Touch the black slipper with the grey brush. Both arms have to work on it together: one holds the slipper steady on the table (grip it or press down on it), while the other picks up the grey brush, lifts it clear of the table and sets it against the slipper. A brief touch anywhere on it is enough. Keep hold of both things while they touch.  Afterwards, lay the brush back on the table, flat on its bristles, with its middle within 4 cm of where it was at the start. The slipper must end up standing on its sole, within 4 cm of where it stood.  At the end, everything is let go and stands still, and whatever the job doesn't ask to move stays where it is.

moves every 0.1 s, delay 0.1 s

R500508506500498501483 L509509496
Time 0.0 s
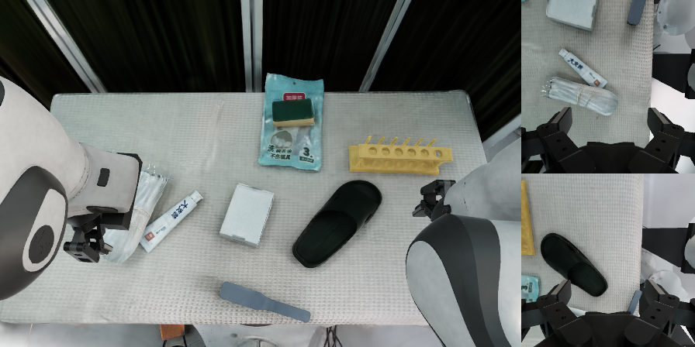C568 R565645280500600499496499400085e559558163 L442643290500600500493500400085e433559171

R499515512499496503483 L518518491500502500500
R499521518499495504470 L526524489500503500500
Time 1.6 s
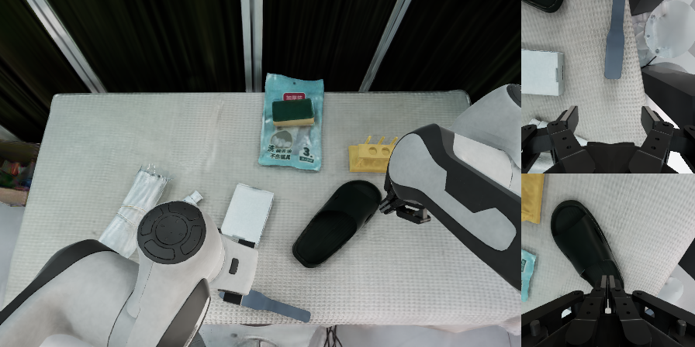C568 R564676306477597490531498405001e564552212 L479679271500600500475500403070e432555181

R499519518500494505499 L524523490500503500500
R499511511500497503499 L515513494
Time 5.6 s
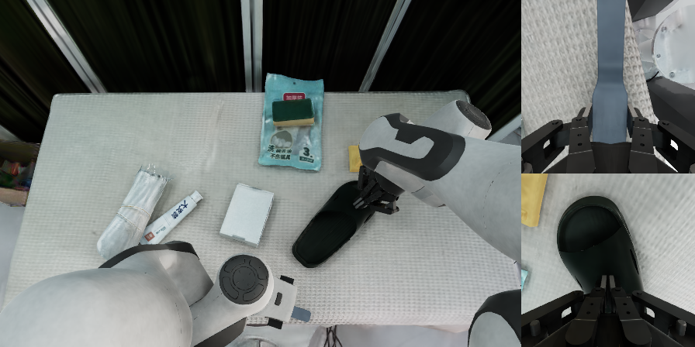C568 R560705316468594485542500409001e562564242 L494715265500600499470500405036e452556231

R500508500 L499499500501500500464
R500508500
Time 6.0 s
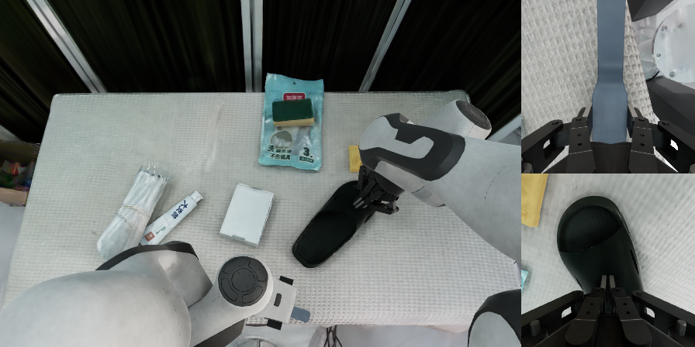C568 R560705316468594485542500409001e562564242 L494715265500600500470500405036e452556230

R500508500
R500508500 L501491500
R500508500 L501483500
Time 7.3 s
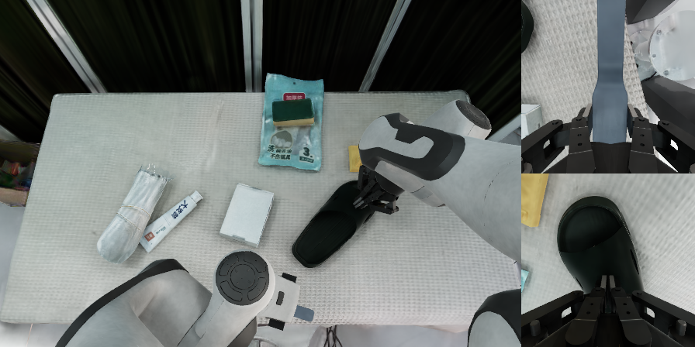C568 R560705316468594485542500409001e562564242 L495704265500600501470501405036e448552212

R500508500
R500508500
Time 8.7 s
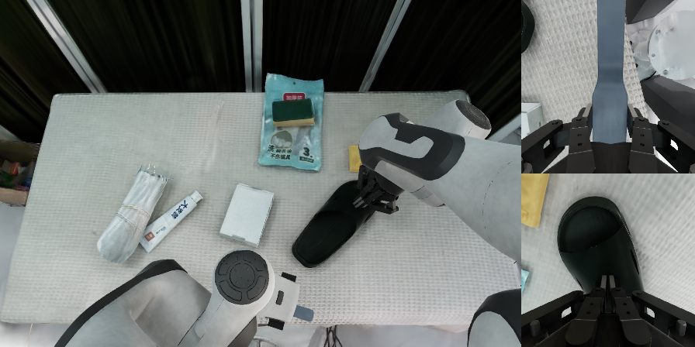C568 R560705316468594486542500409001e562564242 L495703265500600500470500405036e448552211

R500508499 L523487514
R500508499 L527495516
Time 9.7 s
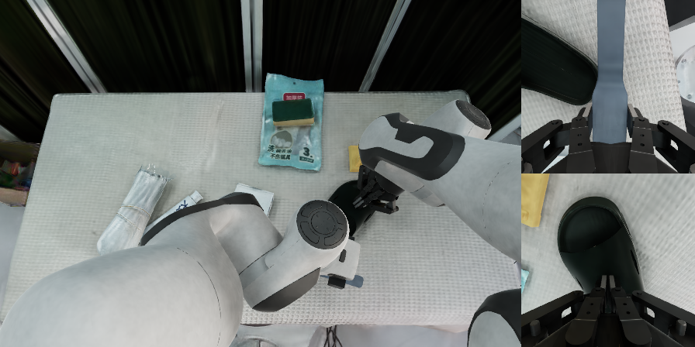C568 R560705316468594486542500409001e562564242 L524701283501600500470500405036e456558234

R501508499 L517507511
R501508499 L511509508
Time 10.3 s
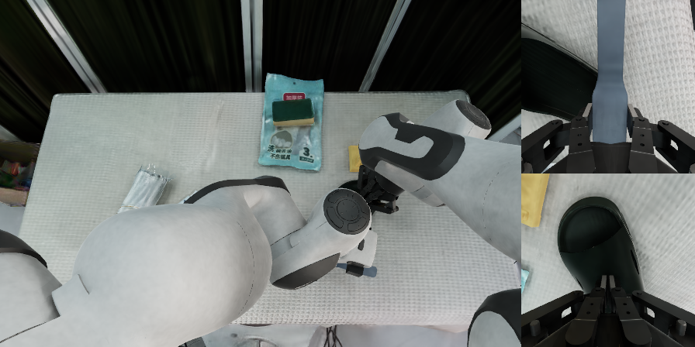C568 R560705316468594486542500409001e562564242 L531708287500600500470500405036e461564243

R501508499 L502505502
R501508499 L501506501
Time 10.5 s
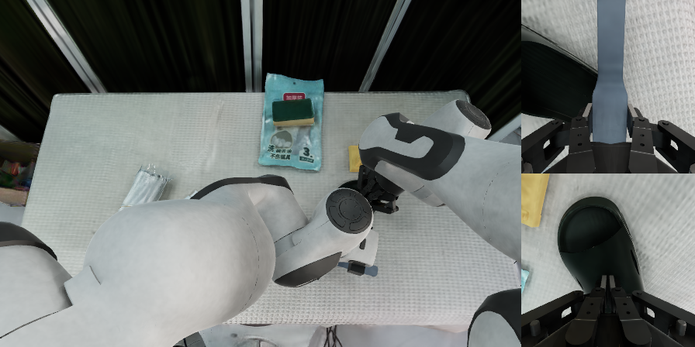C568 R560705316468594486542500409001e562564242 L532708288500600500470500405036e462565244

R501508499 L501509501
R501508499 L502509501
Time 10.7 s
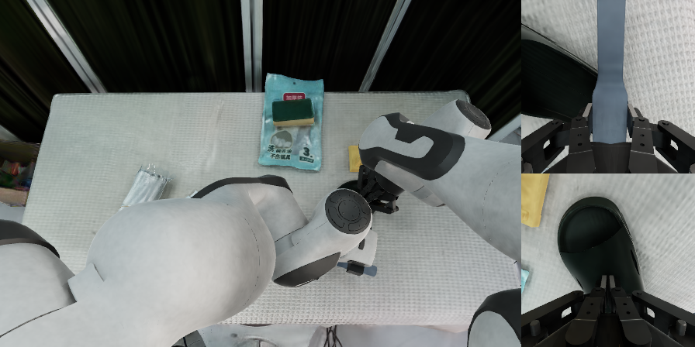C568 R560705316468594486542500409001e562564242 L531710288500600500470500405036e462565244

R501508499 L502508502
R501508499 L501509501
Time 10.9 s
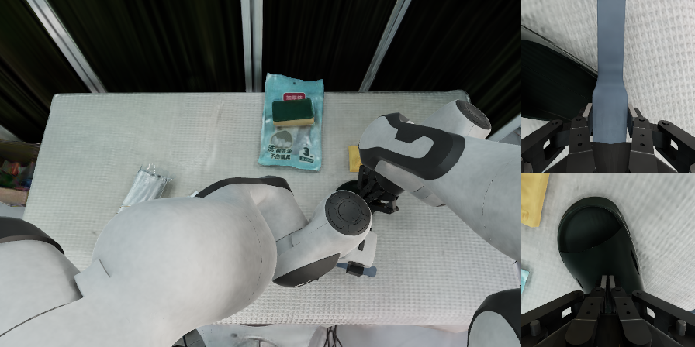C568 R560705316468594486542500409001e562564242 L532710288500600500470500405036e462566245

R501508499 L501508501
R501508499 L501507501
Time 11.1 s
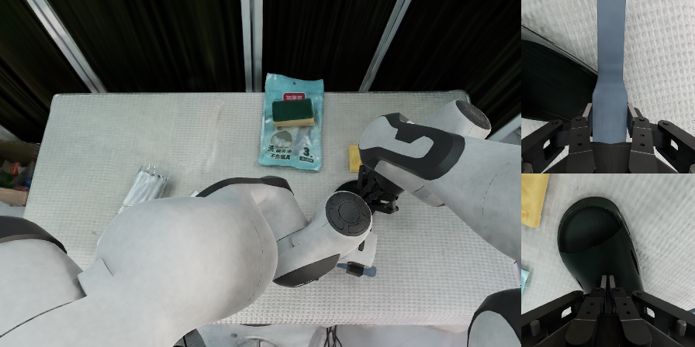C568 R560705317468594486542500409001e562564242 L532711288500600500470500405036e463566245

R501508499 L501507501
R501508499 L501507501
R501508499 L501506501
R501508499 L501506501
R501508499 L501506501
R501508499 L501506501
R501507499 L501506501
R501507499 L501506501
R501507499 L501506501
R501507499 L501506501
R501507499 L501506501
R501507499 L501494500
R501507499 L500481500
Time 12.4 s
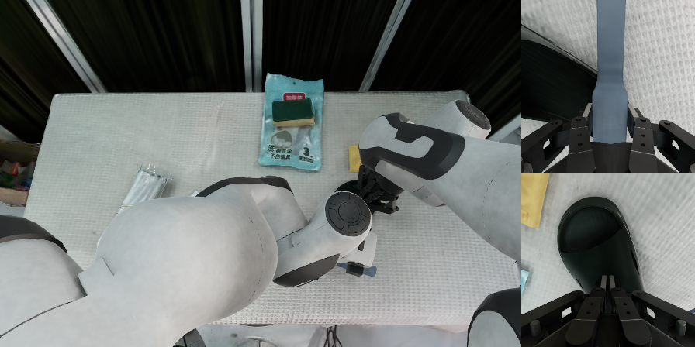C568 R560705317468594486542500409001e562564242 L532710288500600500470500405036e462566245

R501508499 L491474494
R501508499 L481475488
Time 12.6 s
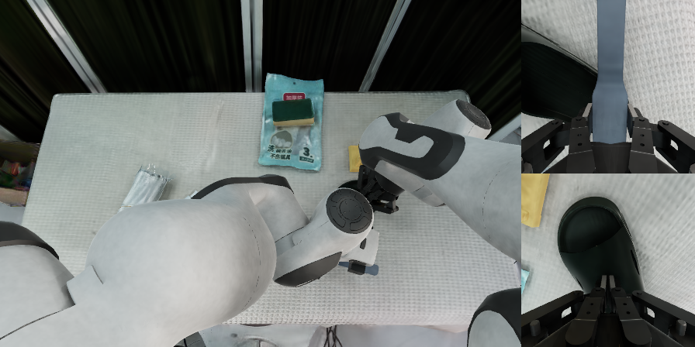C568 R560705317468594486542500409001e562564242 L531704288500600501470501405036e460563241

R501499499 L475487483
R501490499 L475493483
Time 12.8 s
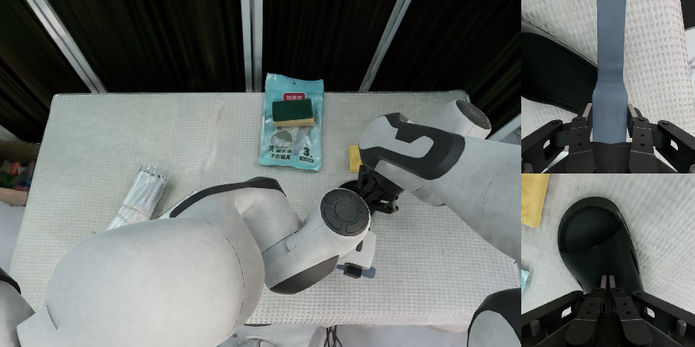C568 R560705317468594486542500409001e562564242 L525701284500600500470500405036e457559235

R502478499 L474496483
R502468499 L473497482
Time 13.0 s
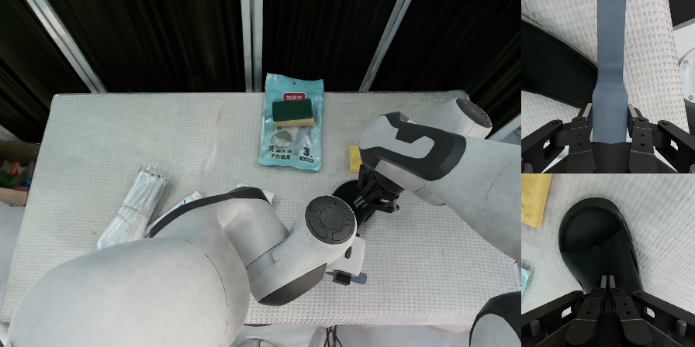C568 R561703317468594486542500409001e562563240 L521700282500600500470500405036e455557232

R505467500500500499540 L473498483
R507471500499500499540 L474499483
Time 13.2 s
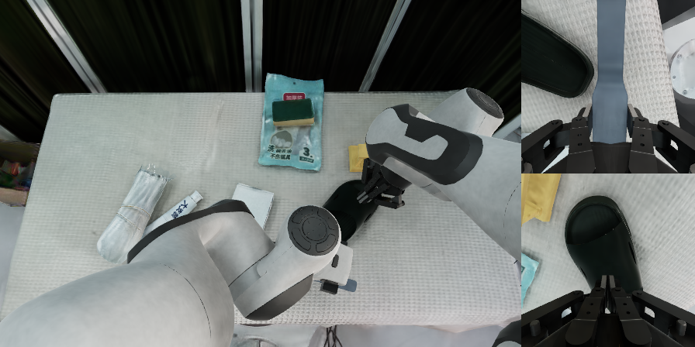C568 R561694317468594486542501409005e562560235 L514700277500600500470500405036e453555225

R508473502499500499540 L474499483
R509472503499500500540 L474499483
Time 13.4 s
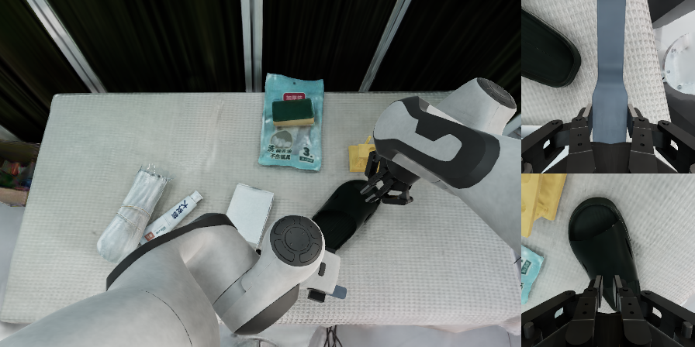C568 R563688318469594485542500409023e563559232 L509700274500600500470500405036e451553220

R509473503500500500540 L473502483
R509476502500500499540 L474505483
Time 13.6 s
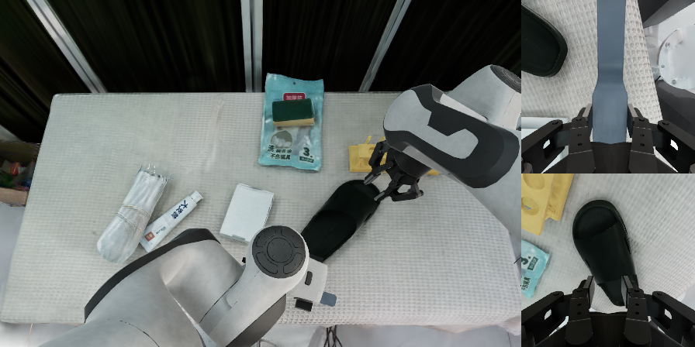C568 R565682319468594486542500409042e564558230 L503700270500600500470500405036e450552215

R505487500500500499540 L478513485
R501496499499500499534 L482517489
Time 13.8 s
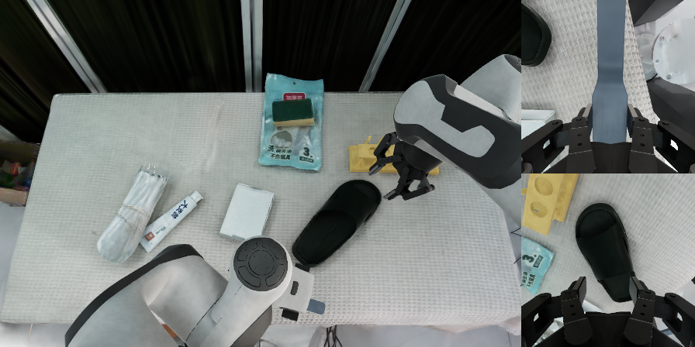C568 R566678319469594486542500409060e564557228 L498702267500600500470500405036e449552213

R500502499499500500525 L490514495
R501501500500500500515 L496514499
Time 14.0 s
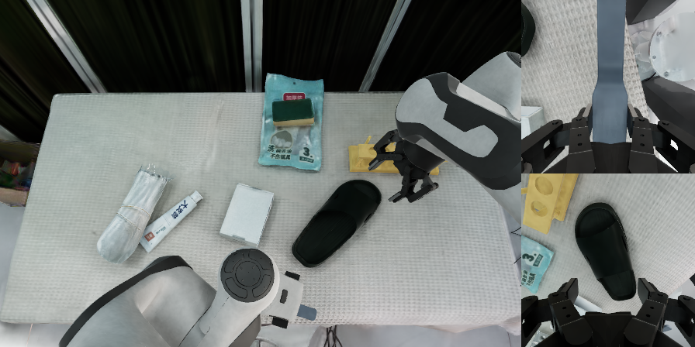C568 R566679319469594485542500409078e564557228 L495706265500600500470500405036e449552214

R500500500500500500506 L499514501
L499517500
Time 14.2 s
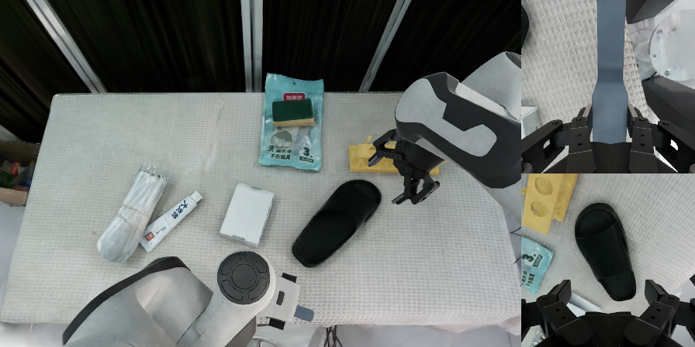C568 R566679319469594485542500409085e564557229 L495708265500600500470500405036e450553219

L500514500
L500508501
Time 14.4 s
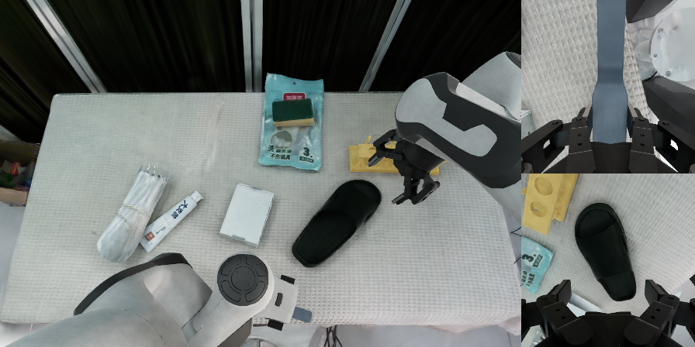C568 R566679319469594485542500409085e564557229 L494711265500600500470500405036e451554222

L501506501
L501506501
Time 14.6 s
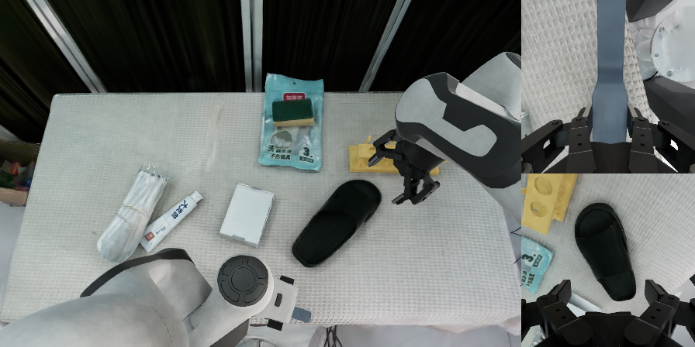C568 R566679319469594485542500409085e564557229 L494712265500600500470500405036e451555226

L501508500
L501508500
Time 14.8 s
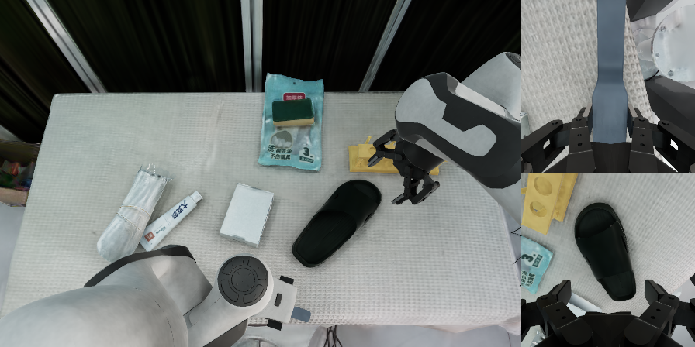C568 R566679319469594485542500409085e564557228 L494714265500600500470500405036e451555228

L501508501
L502505501
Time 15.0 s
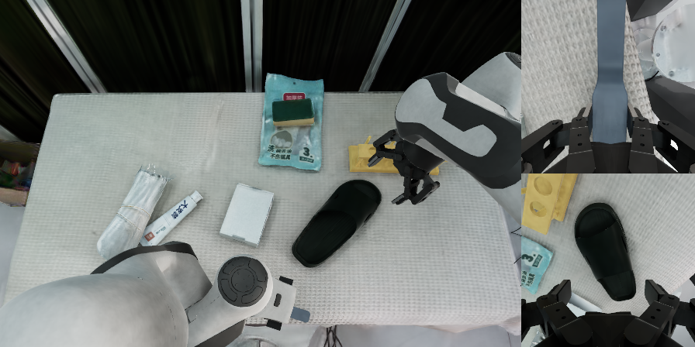C568 R566679319469594485542500409085e564557228 L494715265500600500470500405036e452556230

L502503500
hold
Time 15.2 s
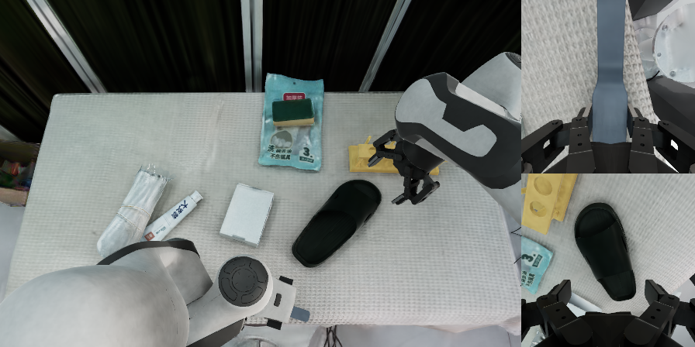C568 R566679319469594485542500409085e564557228 L494716265500600500470500405036e452556231

hold
hold
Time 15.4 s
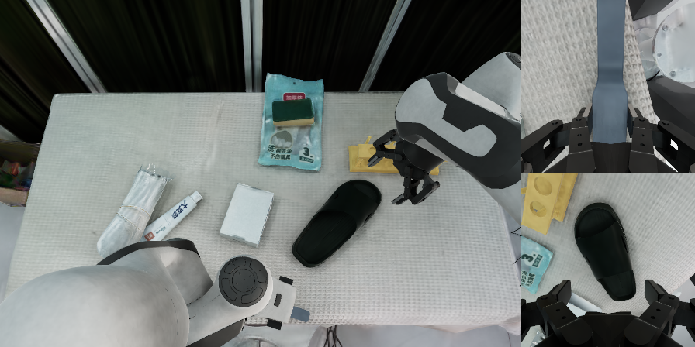C568 R566679319469594485542500409085e564557228 L494716265500600500470500405036e452556231

hold
hold
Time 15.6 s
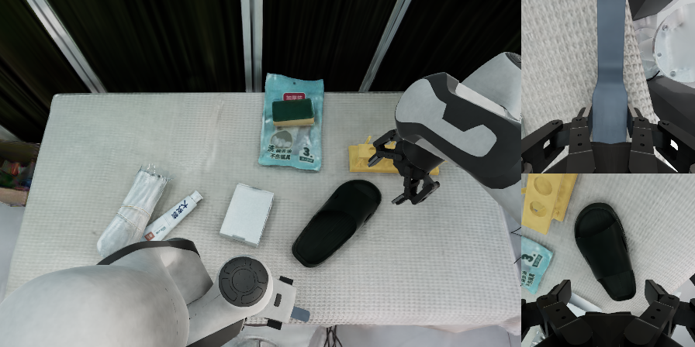C568 R566679319469594485542500409085e564557228 L494716265500600500470500405036e452556231

L501501500499500500528
L501501500499500500528
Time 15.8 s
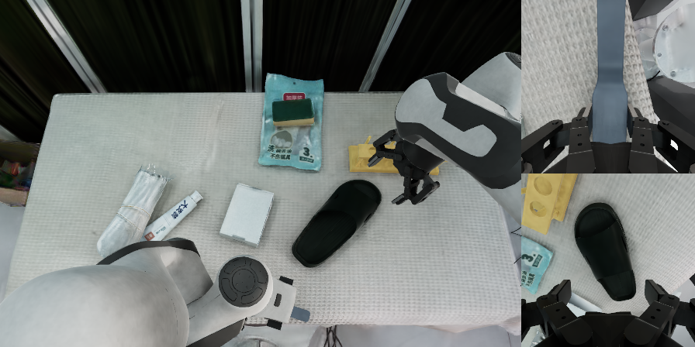C568 R566679319469594485542500409085e564557228 L494716265500600500470500405036e452556231

L501501500499500500528
L500500500500500500521
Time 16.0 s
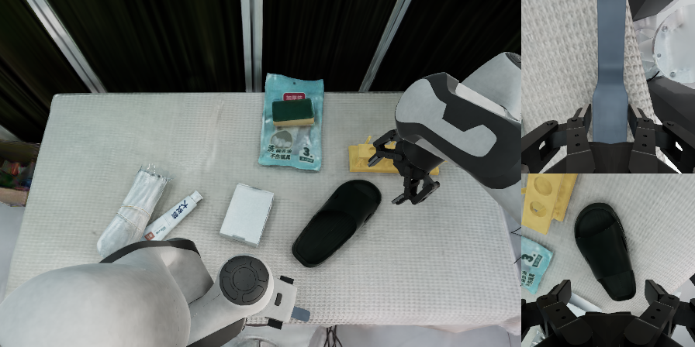C568 R566679319469594485542500409085e564557228 L494716265500600500470500405047e452557232

L499499500500500500512
hold
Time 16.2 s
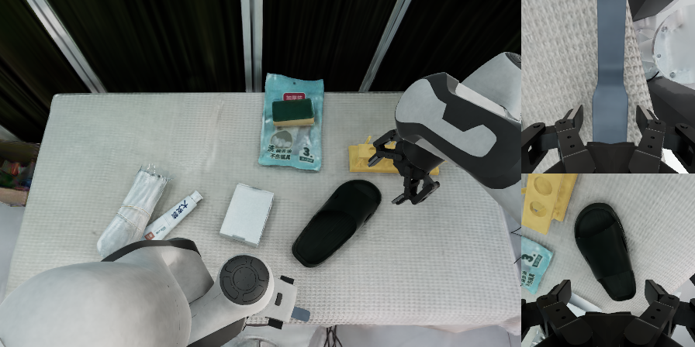C568 R566679319469594485542500409085e564557228 L495716265500600500470500405062e452557232

hold
hold
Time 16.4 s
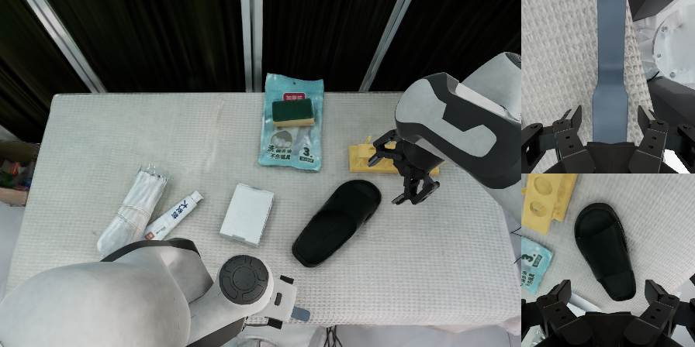C568 R566679319469594485542500409085e564557228 L494716265500600500470500405064e452557232

hold
hold
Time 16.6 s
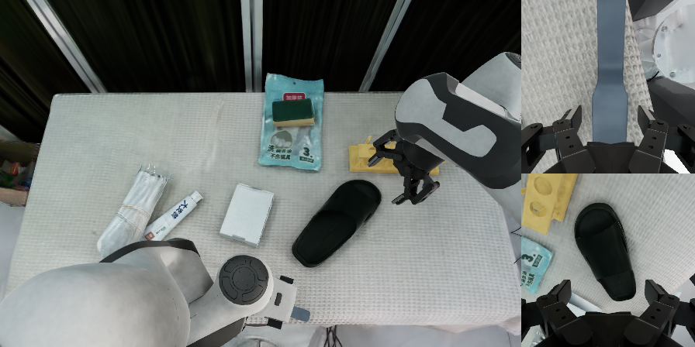C568 R566679319469594485542500409085e564557228 L494716265500600500470500405064e452557232

hold
hold
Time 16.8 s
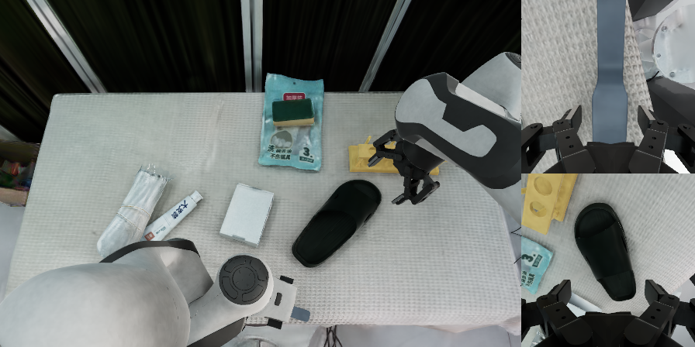C568 R566679319469594485542500409085e564557228 L494716265500600500470500405064e452556231

hold
L500484500
L500469500
L498453499
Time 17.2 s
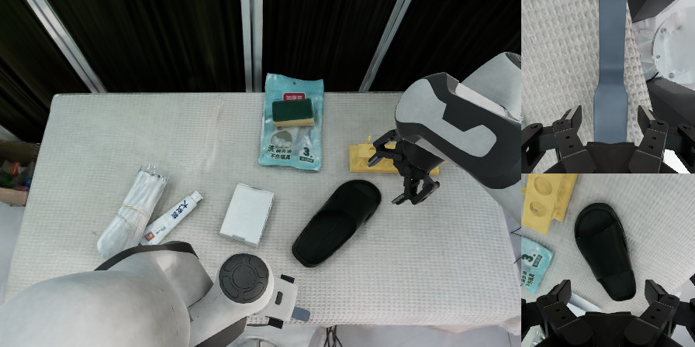C568 R566679319469594485542500409085e564557228 L495712266500600499470500405064e451555226

L500449497e486491414
L503452497500501499521
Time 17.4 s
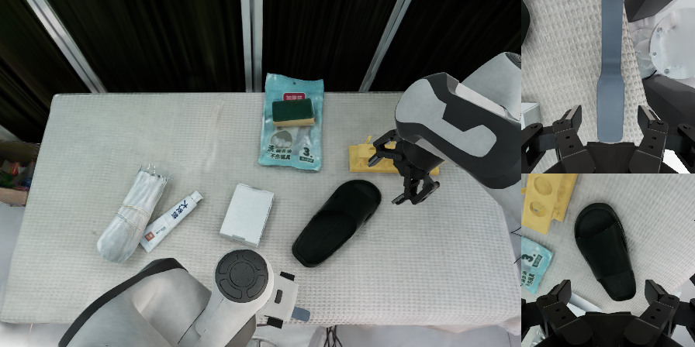C568 R566679319469594485542500409085e564557228 L494700265500600500470500405064e448552205

L501459499500500500521
L499481500499500500519
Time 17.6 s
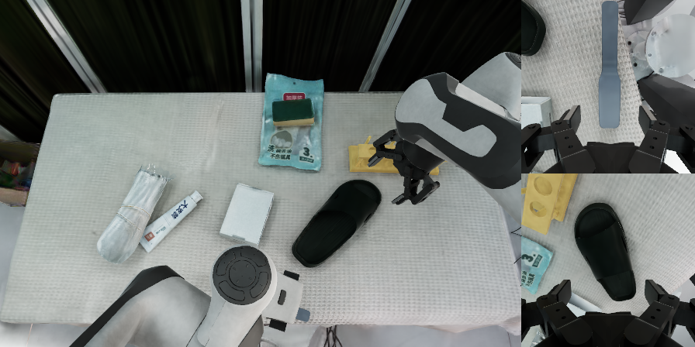C568 R566679319469594485542500409085e564557228 L494691265500600501470501405075e444552193

L501495501499500500510
L501503501
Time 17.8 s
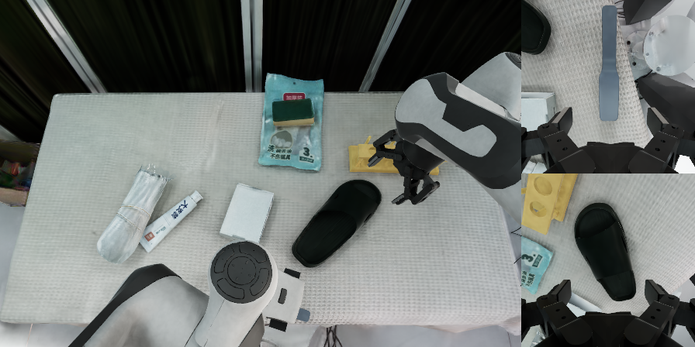C568 R566679319469594485542500409085e564557228 L494689265500600500469500405085e443553190

L501501501
hold
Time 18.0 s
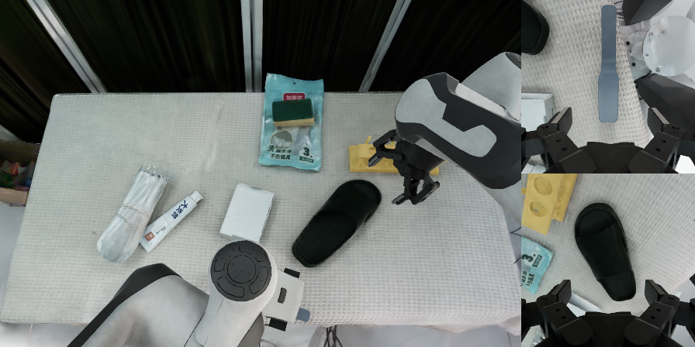C568 R566679319469594485542500409085e564557228 L494690265500600500470500405085e443553191

hold
hold
hold
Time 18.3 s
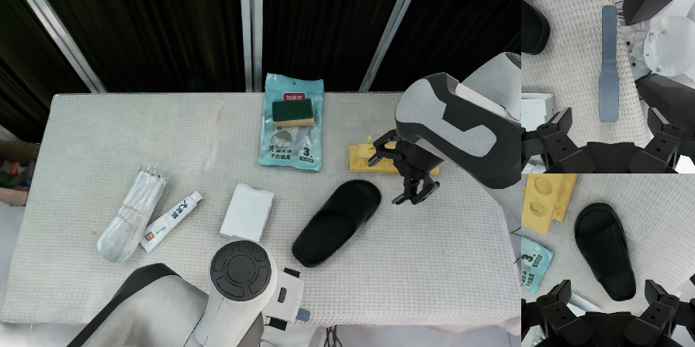C568 R566679319469594485542500409085e564557228 L494689265500600500470500405085e443553191

hold
hold
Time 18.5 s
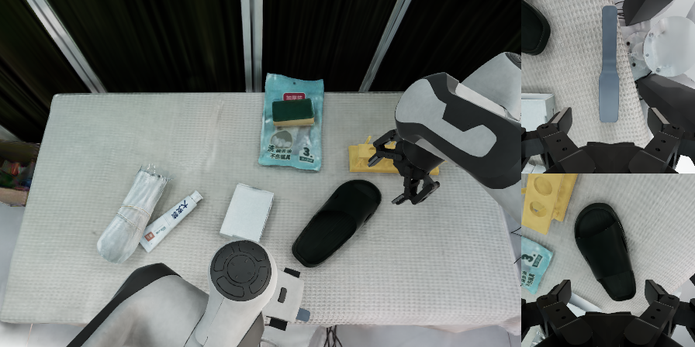C568 R566679319469594485542500409085e564557228 L494689265500600500470500405085e443553191

hold
hold
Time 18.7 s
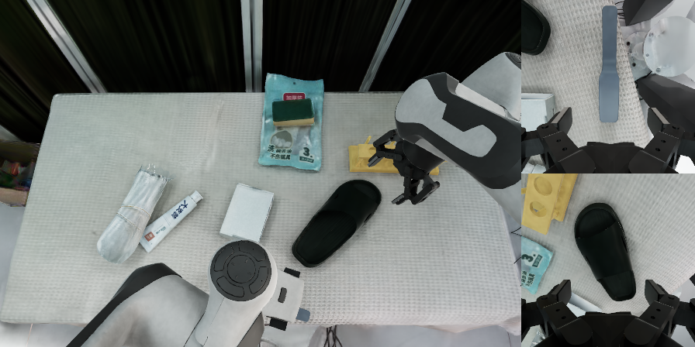C568 R566679319469594485542500409085e564557228 L494689265500600500470500405085e443553191

hold
hold
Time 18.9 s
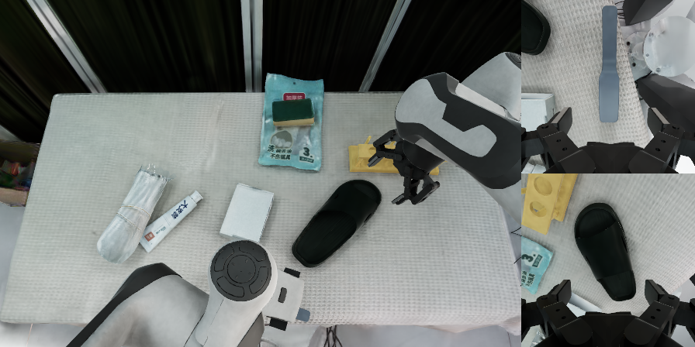C568 R566679319469594485542500409085e564557228 L494689265500600500470500405085e443553191

hold
hold
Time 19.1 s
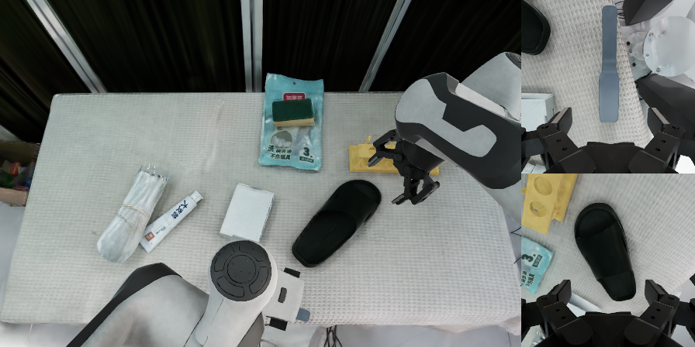C568 R566679319469594485542500409085e564557228 L494689265500600500470500405085e443553191

hold
